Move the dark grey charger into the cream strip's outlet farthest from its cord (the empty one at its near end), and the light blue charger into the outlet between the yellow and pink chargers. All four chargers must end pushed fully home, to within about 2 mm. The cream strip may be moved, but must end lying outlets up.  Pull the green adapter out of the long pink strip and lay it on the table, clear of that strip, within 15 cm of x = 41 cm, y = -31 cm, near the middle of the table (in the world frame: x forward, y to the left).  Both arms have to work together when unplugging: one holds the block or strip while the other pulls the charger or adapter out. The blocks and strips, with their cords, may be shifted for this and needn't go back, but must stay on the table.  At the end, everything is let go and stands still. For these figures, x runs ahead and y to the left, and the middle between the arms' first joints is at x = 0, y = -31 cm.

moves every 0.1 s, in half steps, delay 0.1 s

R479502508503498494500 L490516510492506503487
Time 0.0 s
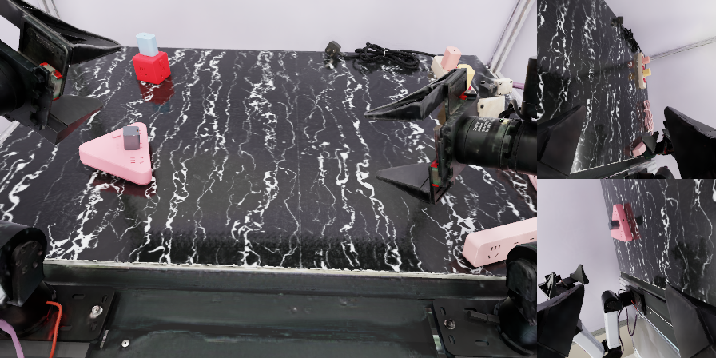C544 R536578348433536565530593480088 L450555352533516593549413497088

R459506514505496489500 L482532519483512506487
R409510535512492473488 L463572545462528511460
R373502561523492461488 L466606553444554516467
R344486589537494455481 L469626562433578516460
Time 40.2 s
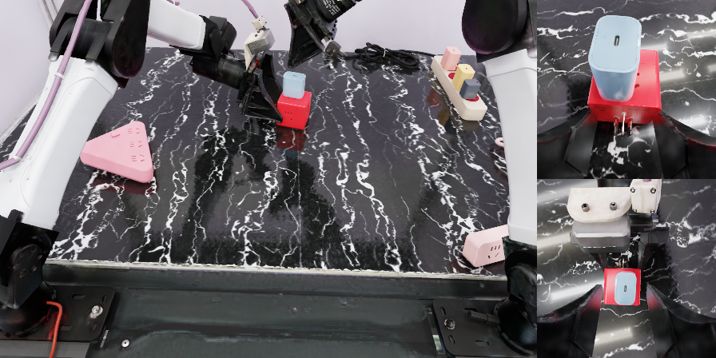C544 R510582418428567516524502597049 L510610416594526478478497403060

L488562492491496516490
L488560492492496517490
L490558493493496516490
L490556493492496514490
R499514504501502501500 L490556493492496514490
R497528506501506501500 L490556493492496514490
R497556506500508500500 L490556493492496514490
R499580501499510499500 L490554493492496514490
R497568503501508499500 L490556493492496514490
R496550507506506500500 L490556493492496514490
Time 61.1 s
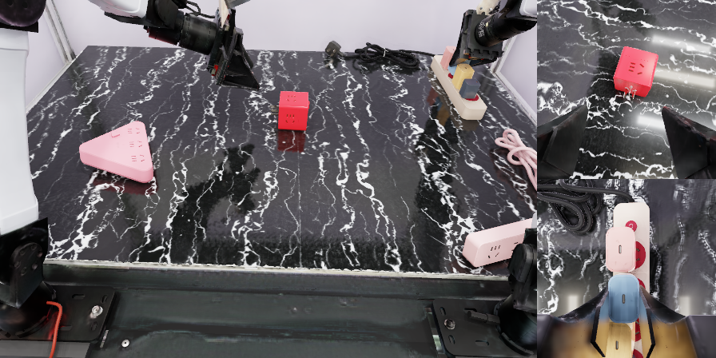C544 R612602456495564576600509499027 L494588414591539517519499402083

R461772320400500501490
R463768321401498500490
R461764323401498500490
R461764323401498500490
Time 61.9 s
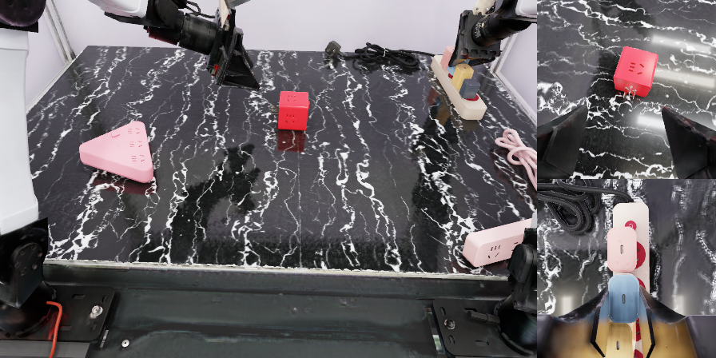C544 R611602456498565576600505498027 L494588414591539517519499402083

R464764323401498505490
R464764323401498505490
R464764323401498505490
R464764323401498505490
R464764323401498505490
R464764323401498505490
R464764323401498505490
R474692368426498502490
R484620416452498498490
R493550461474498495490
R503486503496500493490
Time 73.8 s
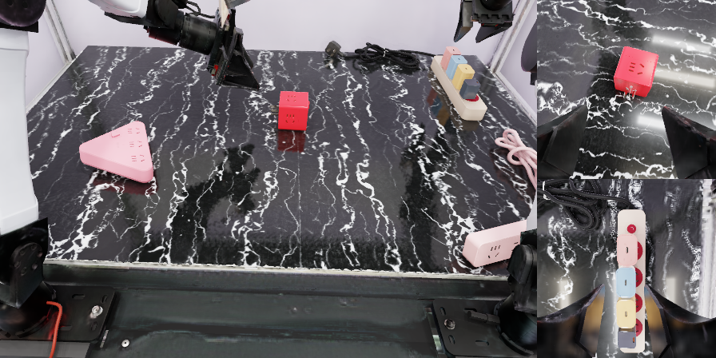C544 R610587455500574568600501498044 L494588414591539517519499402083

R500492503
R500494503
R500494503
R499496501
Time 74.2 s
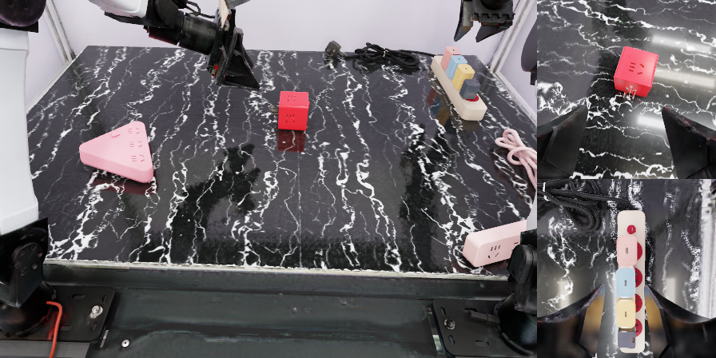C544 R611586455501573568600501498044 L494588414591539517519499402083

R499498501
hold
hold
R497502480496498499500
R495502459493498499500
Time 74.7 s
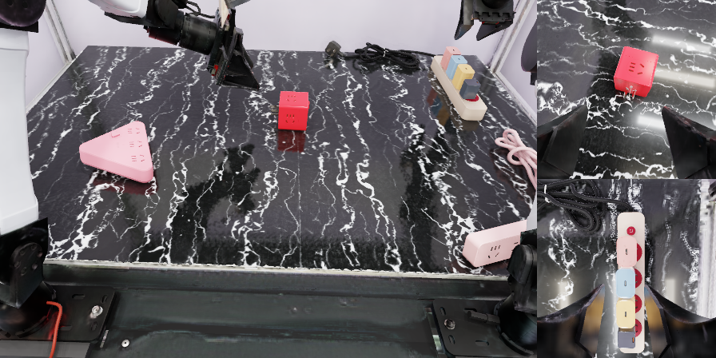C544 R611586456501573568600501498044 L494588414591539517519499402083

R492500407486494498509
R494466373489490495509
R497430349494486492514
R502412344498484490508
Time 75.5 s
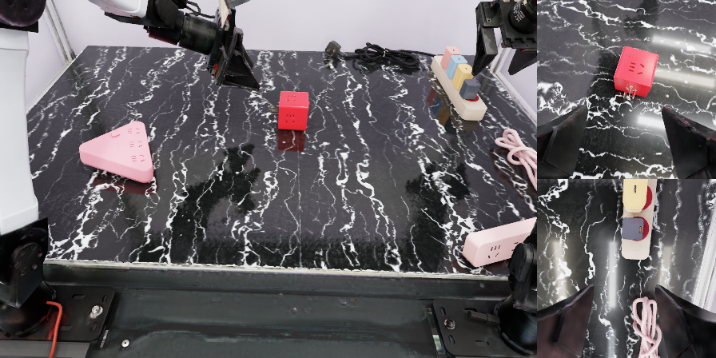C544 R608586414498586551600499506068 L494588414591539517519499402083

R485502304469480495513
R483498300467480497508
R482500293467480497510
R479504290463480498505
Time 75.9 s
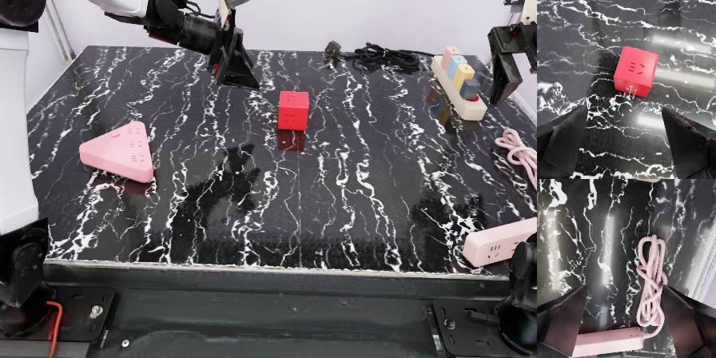C544 R607586387497592540599498513083 L494588414591539517519499402083

R477508286460480498500
R477510283460480498500
R477512286458480498500
R479512290458480498500
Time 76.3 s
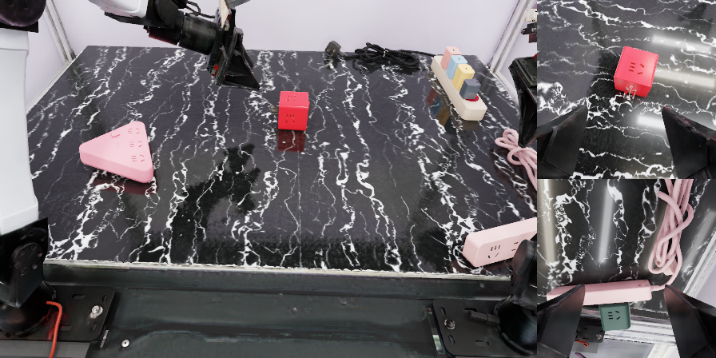C544 R605585355496596527598498521087 L494588414591539517519499402083

R481512328462482500500
R482514359463484501500
R482512406470486502500
R483512437476488505500
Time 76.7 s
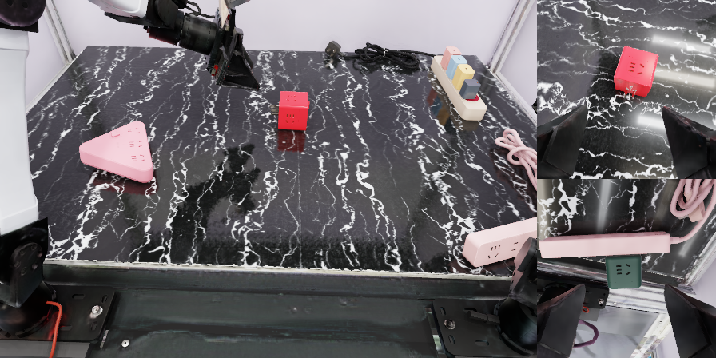C544 R604585337497598519597498525087 L494588414591539517519499402083

R485512455482492505500
R486510462483496503500
R488510464485498505500
R488508466485498505500
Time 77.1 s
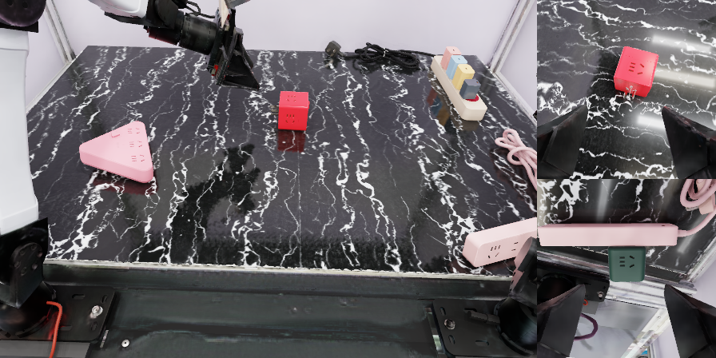C544 R604586335497599515596499529087 L494588414591539517519499402083

R489508471487498505500
R492504479492500503500
R495502487
hold
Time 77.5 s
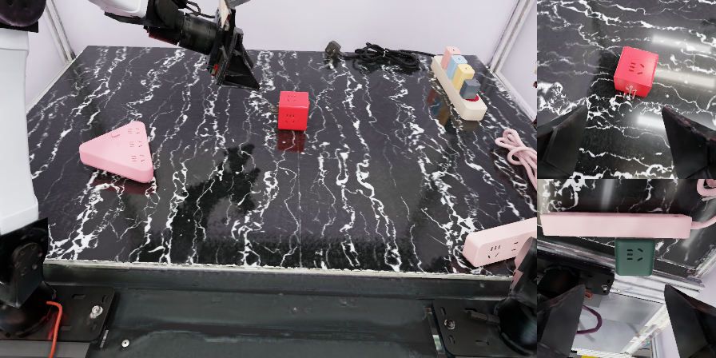C544 R602586331495599510595502530087 L494588414591539517519499402083

hold
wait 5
R503506500
R507510496
R517524488
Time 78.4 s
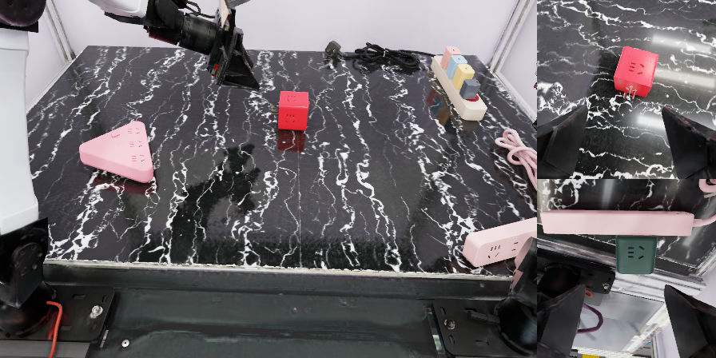C544 R602587330494599509596503529087 L494588414591539517519499402083

R525532485501502499500
R528548488
R527556495506498497500
R521566504507496496500
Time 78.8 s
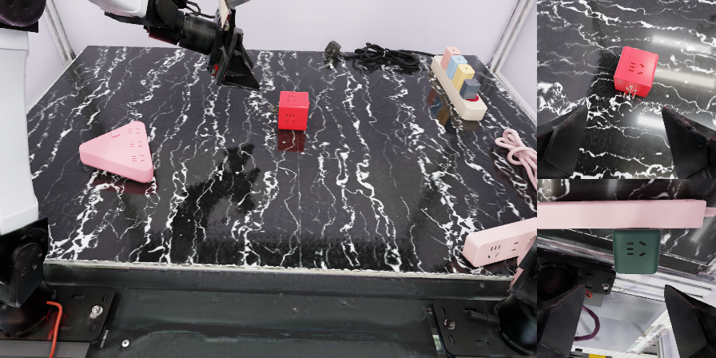C544 R604592326493600507597505525087 L494588414591539517519499402083

R519570512508494494500
R516572518508494494500
R516572521508496494500
R516558521508498494500
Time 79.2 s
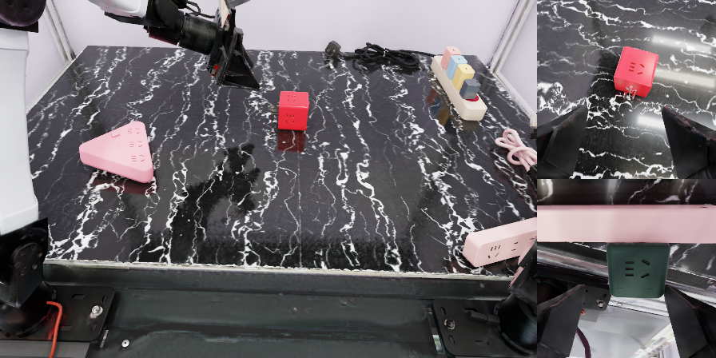C544 R604605324493600507596505527087 L494588414591539517519499402083

R516544521508498494500
R516522521508498494500
R515510519507498496500
R510506515
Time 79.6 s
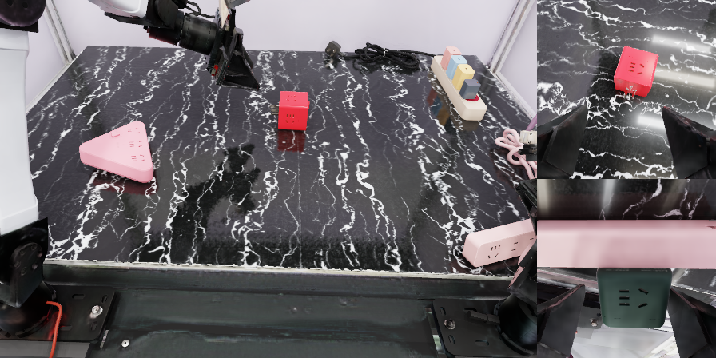C544 R606610325495599509596503527087 L494588414591539517519499402083

R506504511
R503504508501498501460
R502504507501498501460
R502504507501500501470
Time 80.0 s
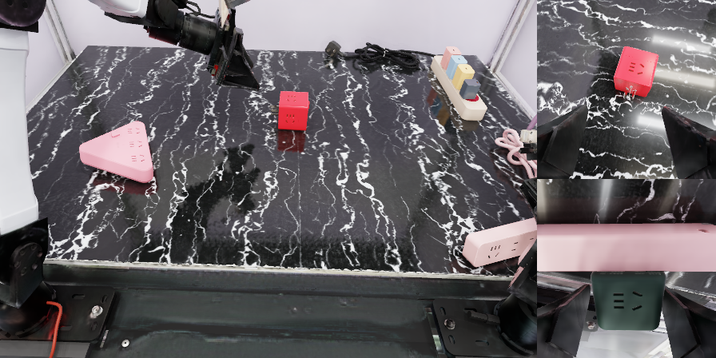C544 R606610326496599509596502527057 L494588414591539517519499402083

R500502506501500501489
R500502506501500501488
R500502506501500501488
R500502506
R500502506
R500502506
R500502506
R494496506
R489490506
R458480507 L504500490500498500500
R429470505499500501490 L509500479499494501500
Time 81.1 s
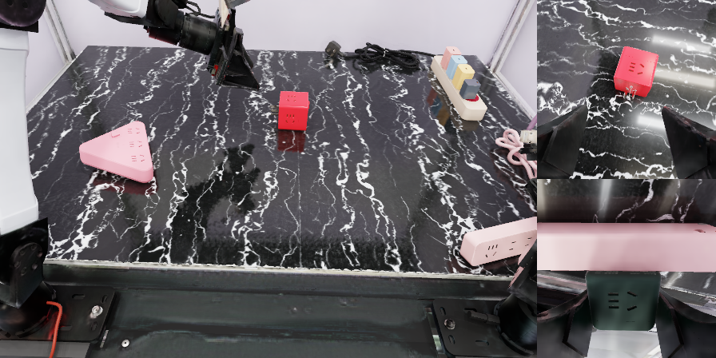C544 R606610326496599509596502528057 L494588415591539517519499402083

R394466507500498500490 L520500453499488501493
R374468499499500501490 L533496427497484503493
R364478498496502502490 L547476410501480501489
R366486499494504503490 L553460412507474501494
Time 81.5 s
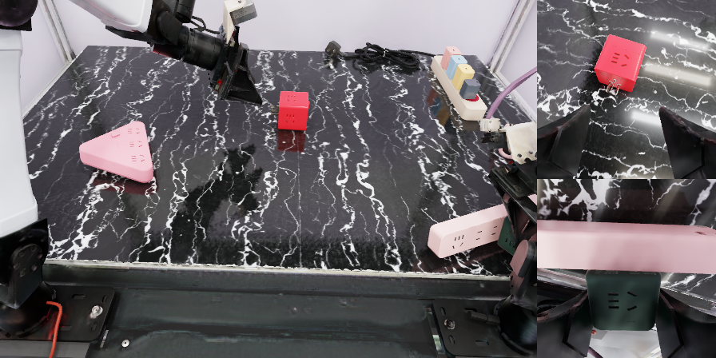C544 R588606329495599510592500540057 L498593404588543519523495403075

R369492513499506504490 L549462417508470500490
R373494526506508506490 L543470422506466500494
R376492564516506509490 L540478425503464500490
R375486602529502513490 L538482425501462501494
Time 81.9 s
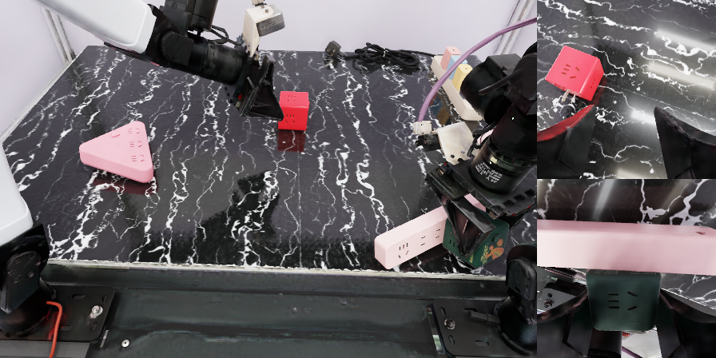C544 R569607328495600505587502549057 L507590387585545528532498405064

R382478647537498519490 L538482423501462501493
R386472678544494523490 L536482421503460500500
R402468694544492523490 L532482428503460500500
R410466696544490523490 L528484433501460499500
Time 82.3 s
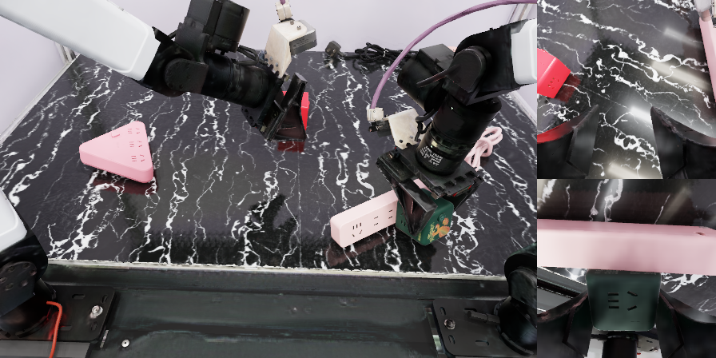C544 R558608342492599510586502550057 L514589373580548535540500409058

R427466667540490522490 L517486456501464499500
R440464639536490520490 L506490473500466497500
R457464597529492516490 L494492494500472497500
R466464570524492515490 L487496505500478497500
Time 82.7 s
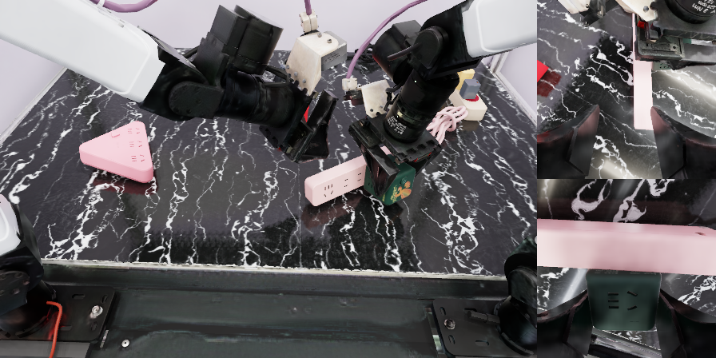C544 R550609360487597519585502553057 L520588363576548544549501413058

R470466555522494512490 L485494507500484497500
R473466546519494512490 L487494502500490497500
R473466546519496512490 L490494499500494497500
R473466546520496511490 L491494497500494497500
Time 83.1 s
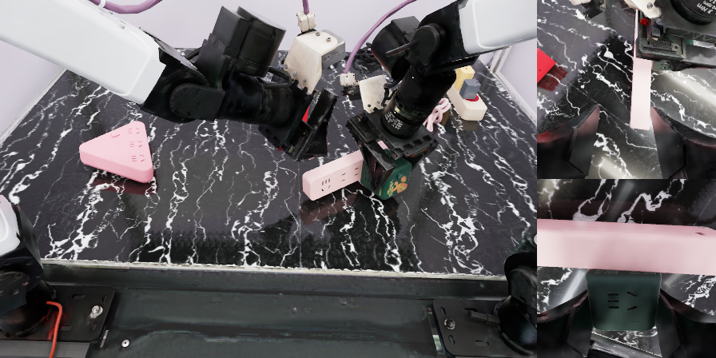C544 R549608362485597520584502554057 L519588365573548548554501416058

R476468543519496509490 L494494497
R482476533514498508490 L497496497
R491484519509498505490
R496492507
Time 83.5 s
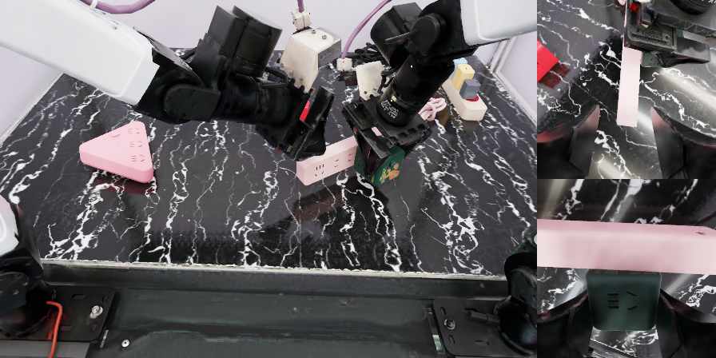C544 R546605368481594527583501555057 L518588364572548550557500418058

R500496500
hold
hold
hold
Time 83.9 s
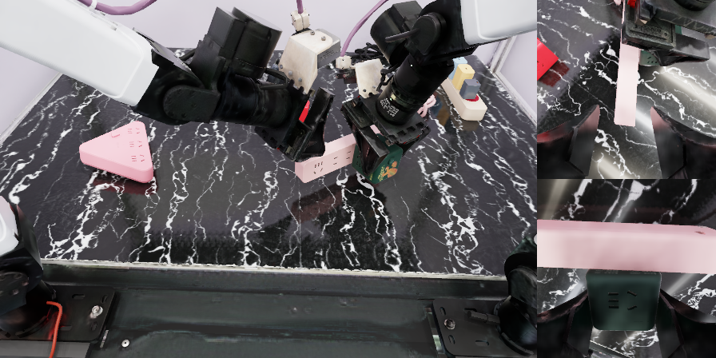C544 R546605368480594527583502556057 L517588364572548550557500418058

hold
hold
hold
hold
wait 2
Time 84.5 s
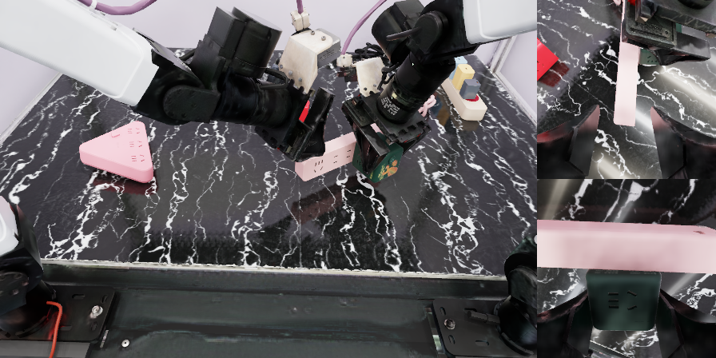C544 R546604368480594528583502555057 L517588364572548550557500418058

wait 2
L504508504500502500500
L510518507500504500500
L522542515499506499500
L532570522499510499500
L533588520497510500500
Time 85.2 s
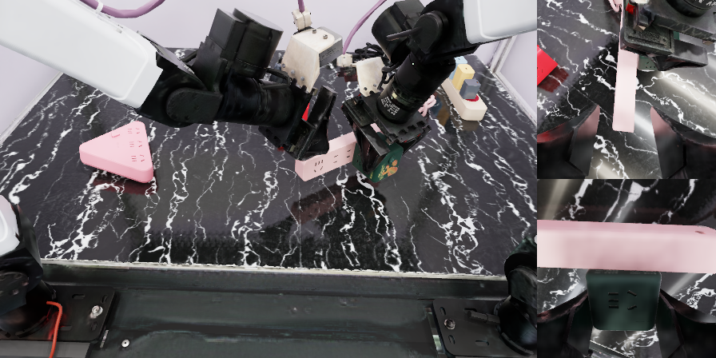C544 R546604368480594528583502555057 L520589365574546550556500417058

L530586520499510501500
L522556521501506499500
L516534521504504496500
L510514518506502497500
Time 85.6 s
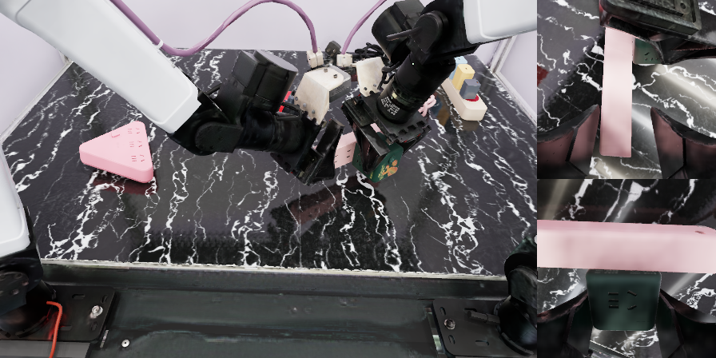C544 R546604368480594528583502555057 L524602366575548545553498415058

L505506515
L499508513
L497512511
L495514511
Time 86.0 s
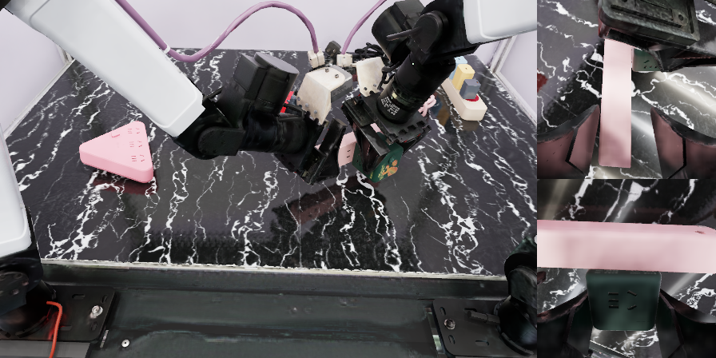C544 R546604368480594528583502555057 L525601367576545546553498415058

L495516511
L495514509500502503460
L497510506500502503460
L500502503500502500466
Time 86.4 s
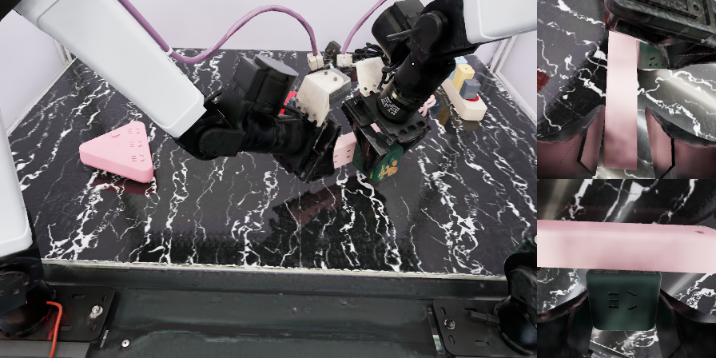C544 R546604368480594528583502555057 L525603368576546546552499415027

L503498500500500500485
R508504483493500496490 L491496516503492503485
R516508466486500492490 L481492532506482503485
R526508450478500488490 L470488546507472504490
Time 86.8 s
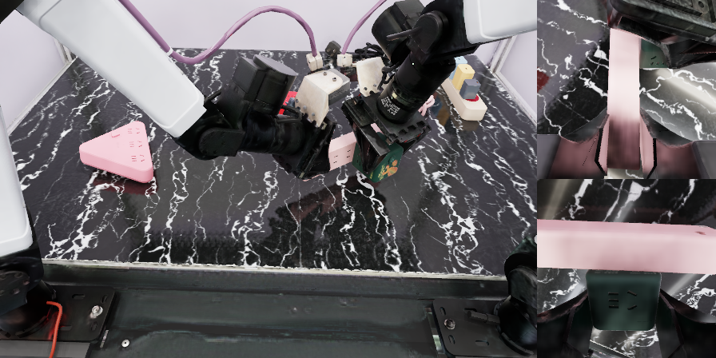C544 R546604368480594528583502555057 L525603368576546546552499415027

R534510433471500484490 L459484558509464505490
R539510421466500481490 L449482568510458507490
R546510411461500480490 L441478577513450510490
R548506405460500478490 L437474581513446510490
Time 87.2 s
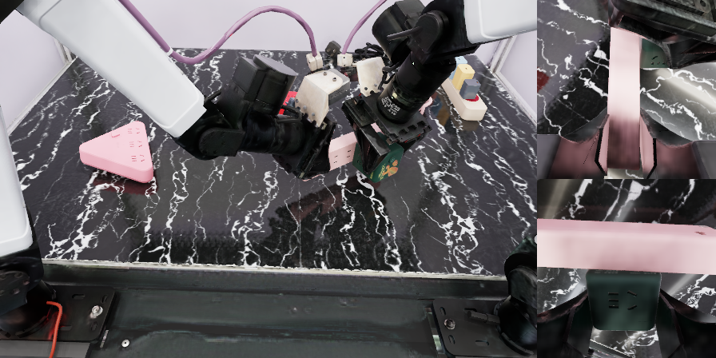C544 R546604368480594527584502555057 L525603368576546546552499415027

R551504400457500476490 L432470587513442510490
R551506400457500476490 L429470590514440511490
R551510400456500477490 L425474594516436509490
R552514395454500476490 L422478594517434511490
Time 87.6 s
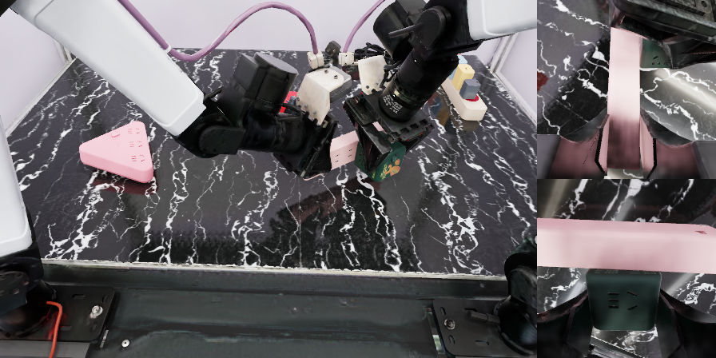C544 R547603367481594527584502555057 L525602367576547545552498415027

R554516394453500474490 L419478597517432511490
R554516394454500476490 L419478597517432511490
R552514395454500476490 L418478598517434511490
R542512418464500480490 L434472581514446505490
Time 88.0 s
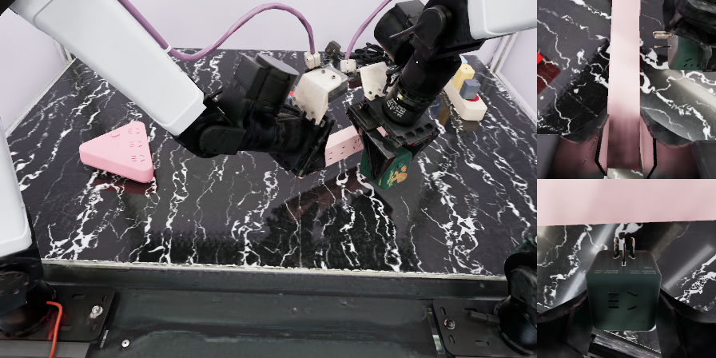C544 R550604359486598515584504554057 L518604374564550559565505424027

R527508451477500486490 L470464546511466497490
R522508465483500489490 L488462527508478494490
R520508470487500490490 L495462523508482491490
R518508475488500492490 L499462518507486490490
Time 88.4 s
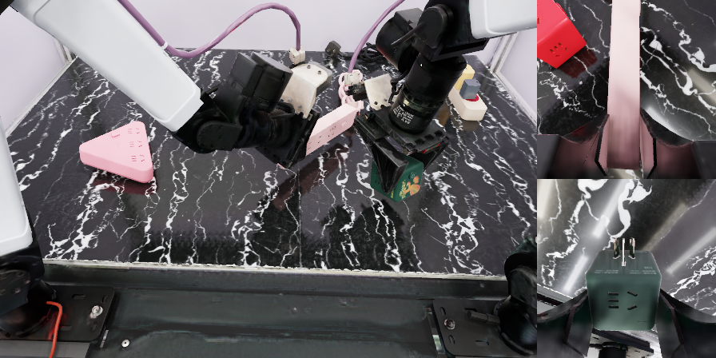C544 R552604355488599509584505554057 L514604378556550566572510432027

R514508483493500493490 L505462515507490490490
R510508487494500494490 L507464513505494491490
R507506493 L509472508504498493490
R504506496 L510482504503502494490
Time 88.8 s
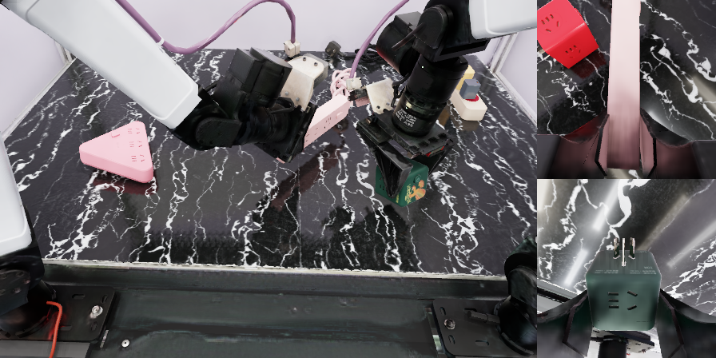C544 R553604353490599507584505554057 L513601380554547570576509435027

R501506499 L507492498
R500506500 L506498497
R500504500 L506498497
L506498497
